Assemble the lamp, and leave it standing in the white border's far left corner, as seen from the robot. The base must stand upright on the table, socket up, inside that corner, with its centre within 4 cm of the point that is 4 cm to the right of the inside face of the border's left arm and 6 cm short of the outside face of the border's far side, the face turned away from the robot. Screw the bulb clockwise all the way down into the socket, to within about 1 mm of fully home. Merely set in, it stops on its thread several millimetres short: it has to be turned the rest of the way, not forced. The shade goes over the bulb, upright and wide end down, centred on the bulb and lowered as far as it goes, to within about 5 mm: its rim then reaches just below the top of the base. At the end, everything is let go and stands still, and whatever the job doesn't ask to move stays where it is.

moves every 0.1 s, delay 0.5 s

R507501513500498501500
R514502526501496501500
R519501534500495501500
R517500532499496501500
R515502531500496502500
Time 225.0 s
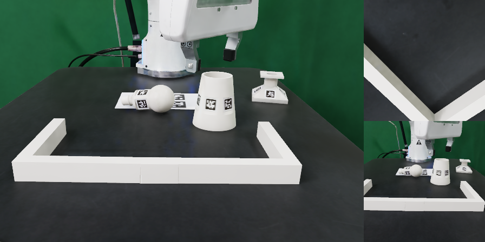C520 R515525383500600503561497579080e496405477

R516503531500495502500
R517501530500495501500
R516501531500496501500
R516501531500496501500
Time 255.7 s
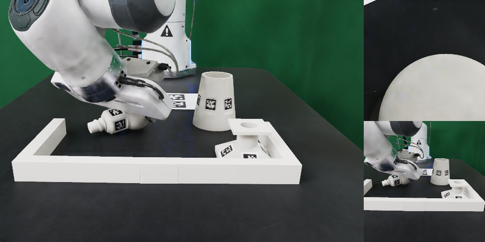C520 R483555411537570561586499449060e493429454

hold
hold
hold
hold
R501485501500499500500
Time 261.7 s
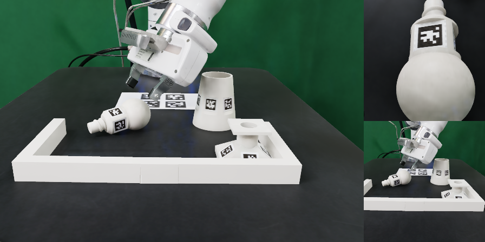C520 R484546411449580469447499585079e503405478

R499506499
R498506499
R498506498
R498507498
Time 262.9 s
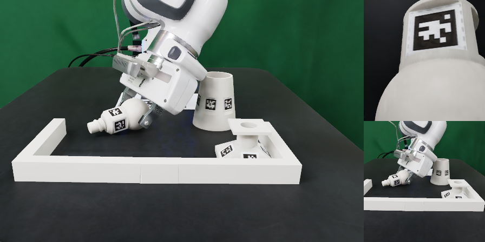C520 R480556408448580469448500585079e505414468

hold
hold
R500500500500500500460
R500500500500500500460
R500500500500500500460
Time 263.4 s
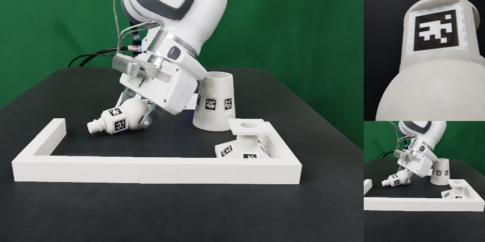C520 R480556408449580468447500585079e505414468

R500500500500500500460
R500500500500500500460
R500500500500500500460
R502485499501500499490
R504471498502500497490
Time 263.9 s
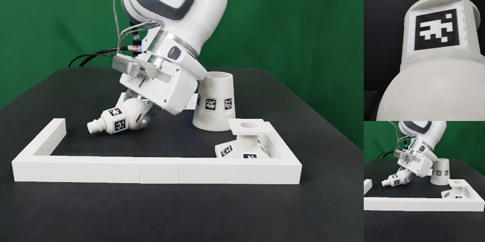C520 R480556408449580468447500585060e505414468

R512468493506499491490
R518478490510498486490
R523488485512498484490
R523489486511498486490
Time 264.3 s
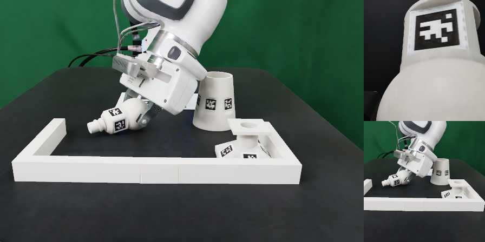C520 R480555408449580468447500585060e504413469

R516491492507498490490
R515491493508498489490
R520490490510498486490
R525485485513498483490
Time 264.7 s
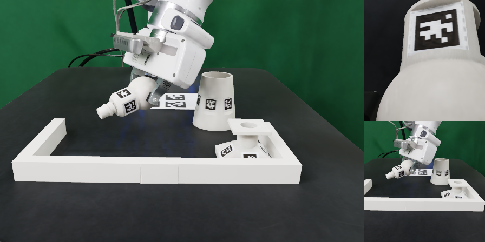C520 R486545404462589475445500584060e499406476

R526484484513497484490
R526486486513497483490
R525487485513498483490
R525487484513497483490
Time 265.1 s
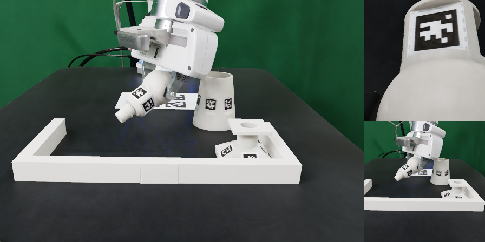C520 R494541399479597485443501582060e493405477

R526487484513497484490
R526487485513497484490
R525486484513497484490
R525486484513498484490
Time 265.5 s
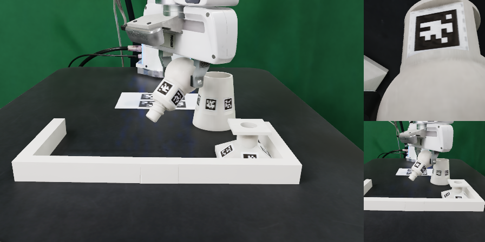C520 R505534393503600503440500580060e487405477

R524486485512498485490
R515492491508498490490
R512494492507498492490
R514494493507499492490
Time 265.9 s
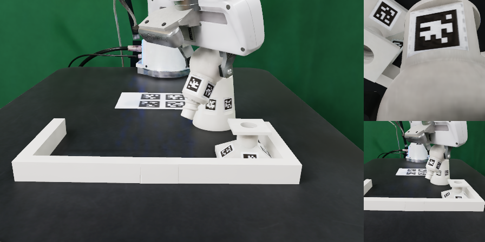C520 R515527387525595521437499577060e483410471

R516493491507499491490
R511495493506499493490
R508501496505499495490
R506505497503499497490
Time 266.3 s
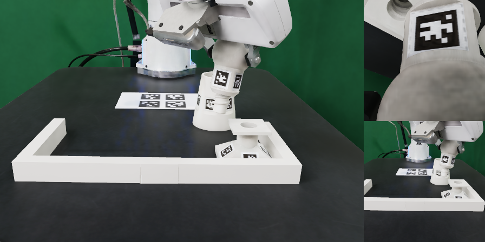C520 R523522382540585535434499575060e480417464

R506508498502499498490
R507507498502499497490
R506506497503499497490
R505507497503500497490
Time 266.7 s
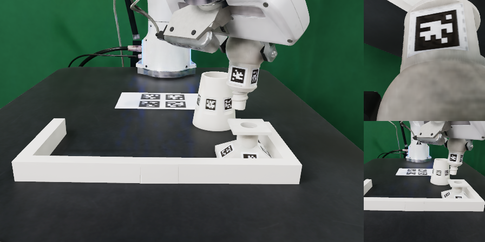C520 R527520379547577543433500574060e478422460

R504505498
R504502500
R503500501
R502500501
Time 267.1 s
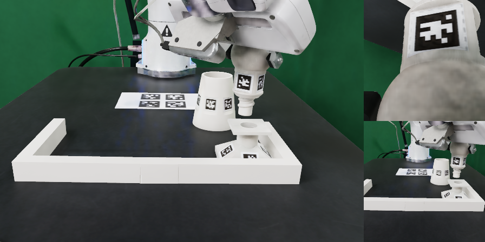C520 R529522378550574546432500574060e478426457

hold
hold
hold
R501503501
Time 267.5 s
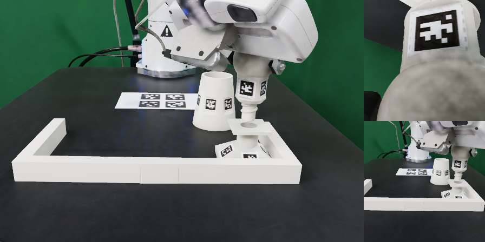C520 R530523377551572547433500574060e478428456

R501504501
R501506500
R501506499
R500507499
R500507499
R500508499
R500508499
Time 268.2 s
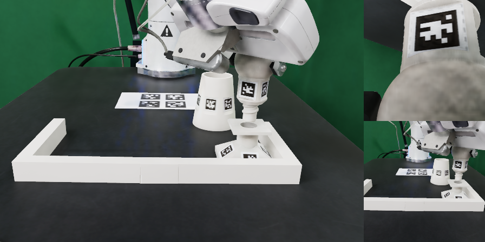C520 R531524378551572547432499574060e478429456

R500508499
R500507499
R501508499
R500508499
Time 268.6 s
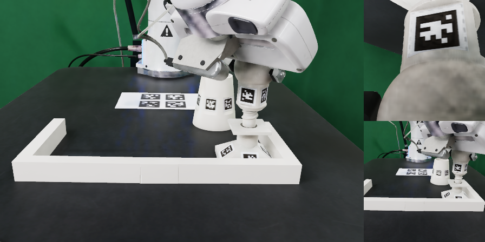C520 R531527378551572547433499574060e478430455

R500506498
R500505498
R500505499
R500505499
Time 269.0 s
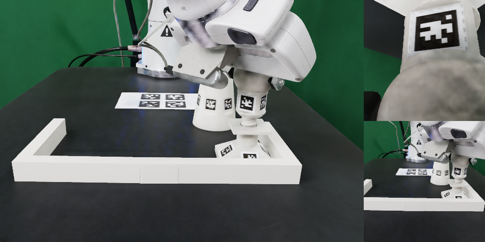C520 R531529378551572547433499574060e478431454

R500505499
R501507499
R500500500
hold
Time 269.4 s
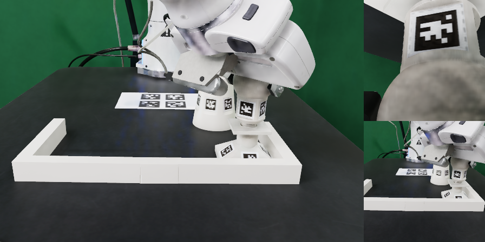C520 R531531378551572547433499574060e478432454

hold
hold
R500500500500500500521
R500500500500500500521
R500500500500500500517
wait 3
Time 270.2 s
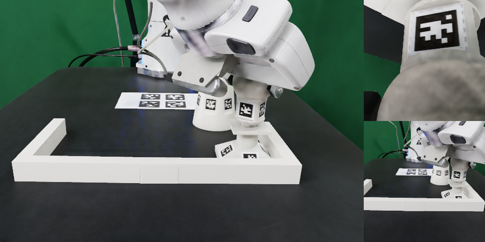C520 R530532378551572547433499574061e478432453

hold
R500501500495496505500
R499501499490492511500
R501499500487490513500
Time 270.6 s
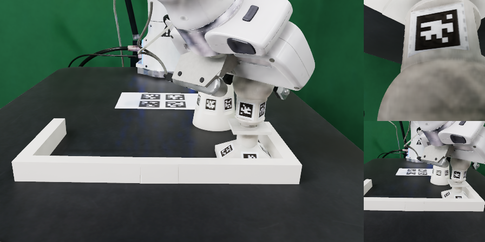C520 R530532378551572547432499574079e478432454

R500499500487491512500
R497502500487491511500
R496502500487491511500
R499500500486491511500
R499499500486491510500
R497500500485491509500
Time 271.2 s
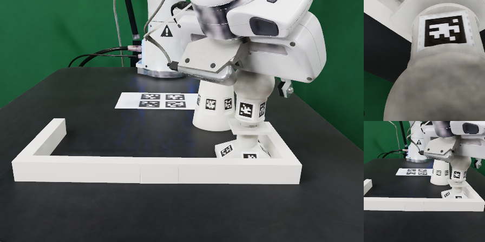C520 R531531377535585540424500566079e482427456

R497501499485491509500
R497501500485491508500
R499500500486492507500
R498500500492496504500
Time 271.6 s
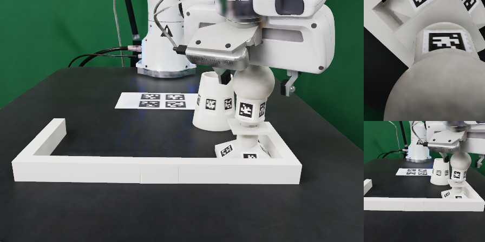C520 R530531377516595525416500554079e487420461

R498500500
R498500498
R499500499
hold
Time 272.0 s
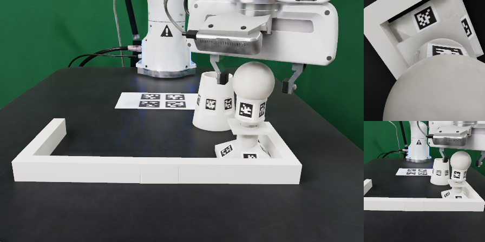C520 R530531377503600505409500542079e491415465

hold
hold
hold
hold
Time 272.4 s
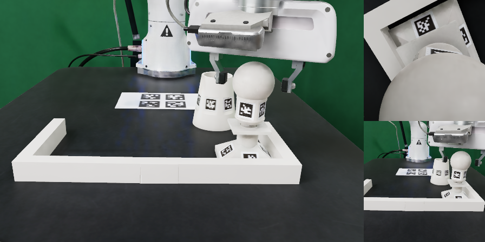C520 R529531377500600500408500540079e492413467

hold
R500500500500497501500
R500500501500494501500
R500500501500477501500
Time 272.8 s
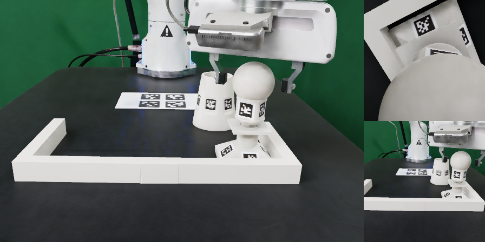C520 R529531377500600500408500540079e492413466

R499500500500461500500
R499500500500457499500
R498499499500456500500
R500499501501456500500
R500499500501457500500
R499500499500457500500
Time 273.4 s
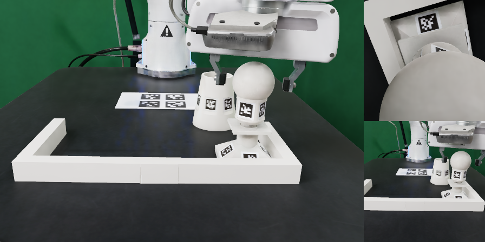C520 R529532377499600500401499514079e492414466

R499500500500457500500
R500500501501476499500
R500499500500496499500e491503499
hold
